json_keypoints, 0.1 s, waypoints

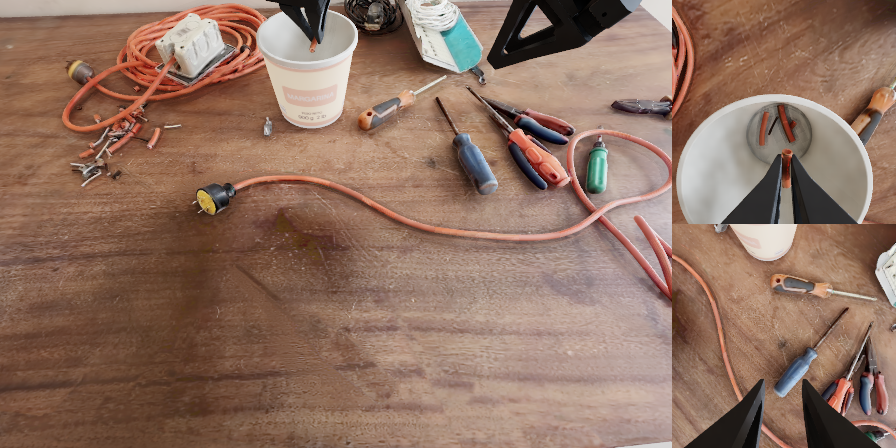R 502 -139 179, 28 32 -91, 75 -67 0, 29. L 649 50 115, 23 -9 -97, -34 -94 1, 7. Base. Camera 219 26 340, 50 -1 -87, 0 -100 0
{"right": {"points": [468.4, -177.0, 287.4, 484.4, -123.0, 178.7, 520.6, -155.4, 178.8]}, "left": {"points": [621.2, 61.2, 231.7, 644.6, 37.4, 115.6, 653.7, 63.0, 115.4]}, "base": [0.0, 0.0, 0.000]}

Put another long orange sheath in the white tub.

{"right": {"points": [467.6, -177.3, 286.9, 483.9, -122.6, 178.4, 521.2, -156.5, 178.6]}, "left": {"points": [624.7, 59.0, 217.0, 648.2, 40.6, 100.4, 654.7, 59.5, 100.4]}, "base": [0.0, 0.0, -0.001]}
